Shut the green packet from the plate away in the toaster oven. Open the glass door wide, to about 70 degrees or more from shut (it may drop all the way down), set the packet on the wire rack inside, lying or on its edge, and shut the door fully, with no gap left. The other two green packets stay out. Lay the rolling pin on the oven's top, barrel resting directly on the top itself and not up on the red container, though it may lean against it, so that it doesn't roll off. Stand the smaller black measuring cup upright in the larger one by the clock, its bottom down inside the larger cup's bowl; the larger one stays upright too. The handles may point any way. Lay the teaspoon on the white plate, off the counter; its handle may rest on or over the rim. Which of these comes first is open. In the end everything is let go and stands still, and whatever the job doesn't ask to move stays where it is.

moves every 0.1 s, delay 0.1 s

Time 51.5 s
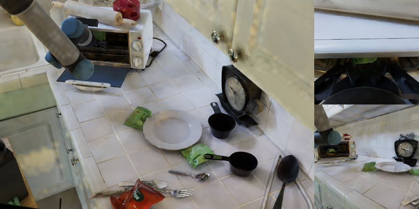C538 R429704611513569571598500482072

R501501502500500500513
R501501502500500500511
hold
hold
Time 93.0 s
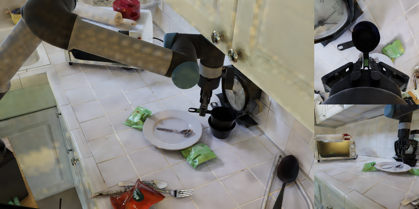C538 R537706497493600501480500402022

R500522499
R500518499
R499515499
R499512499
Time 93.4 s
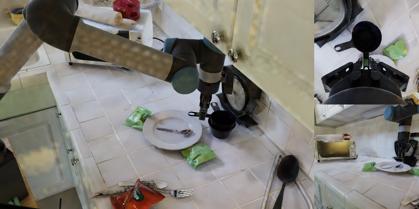C538 R537709497493600501480500402022

R499510499
R499509499
R499508499
R499507499
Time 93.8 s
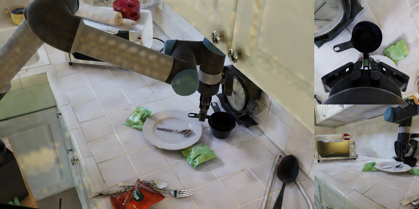C538 R537710497493600501480500402022

R499505499
R500503499500500500528
R500501499500500500528
R500500500500500500528
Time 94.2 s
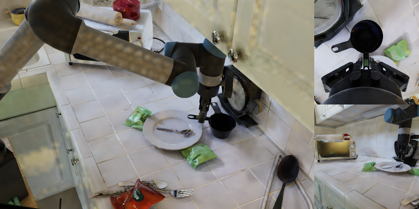C538 R537712497493600501480500402022

R500499500500500500528
R500499500500500500522
R500499500500500500506
hold
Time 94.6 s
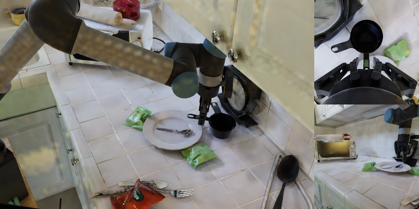C538 R537712497493600501480500402050

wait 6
R499493500
R498487501
R498487501
R496483501500500500510
R495480502500500499510
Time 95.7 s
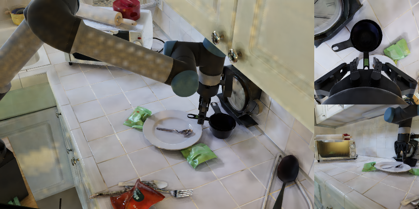C538 R536710497492600501480499402050

R493477502500500499510
R492476502500500499510
R491475503
R492480503
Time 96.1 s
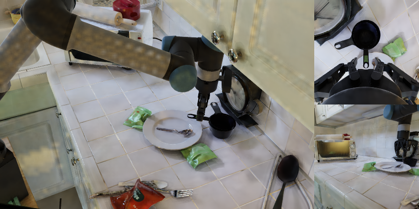C538 R535705497493600501480500402060

R494486503
R496491502
R498495502
R498496502
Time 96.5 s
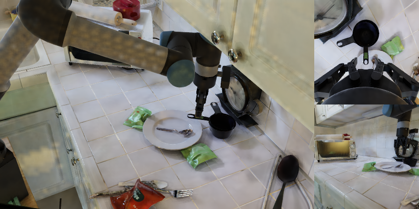C538 R534702497493600501480500402060

R499498502
R499499502
hold
hold
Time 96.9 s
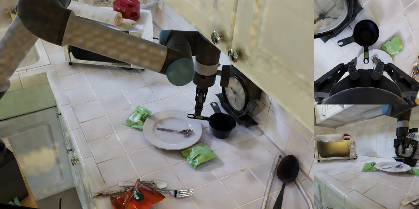C538 R533702497493600501480500402060

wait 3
R496499496
R484496489
R466492478
R444489467
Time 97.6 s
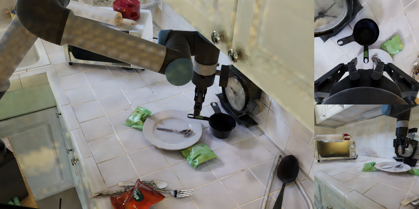C538 R531701496493600501481500402060

R425487459
R410489456
R405492458
R409496464
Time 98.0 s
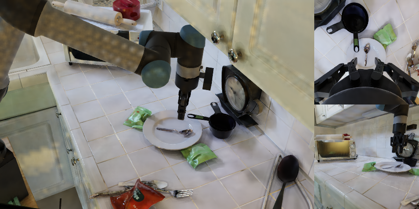C538 R513698487493600501481500402060

R427498473
R450500482
R470500489
R485500494
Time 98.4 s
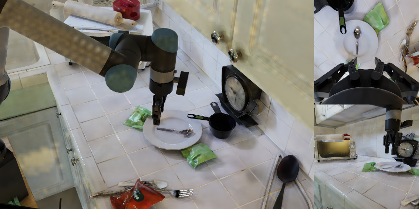C538 R496698481493600501481500402060

R493500496
R497500497
R499500497
R500500498
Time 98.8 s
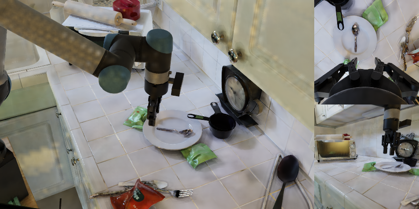C538 R494698481493600501481500402060

hold
hold
hold
hold
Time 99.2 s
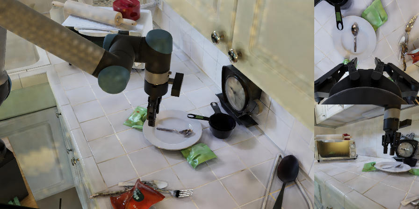C538 R494698480493600501480500402060

hold
hold
hold
hold
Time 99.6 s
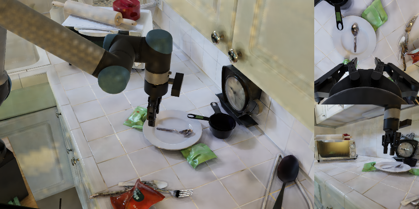C538 R494698480493600501480500402060

hold
hold
hold
hold
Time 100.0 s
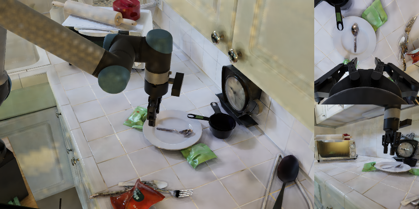C538 R494698480493600501480500402060

hold
hold
hold
hold
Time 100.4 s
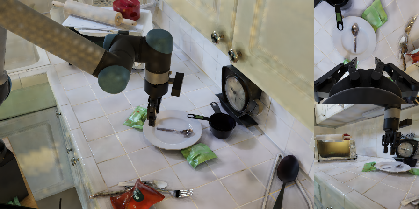C538 R494698480493600501480500402060

done
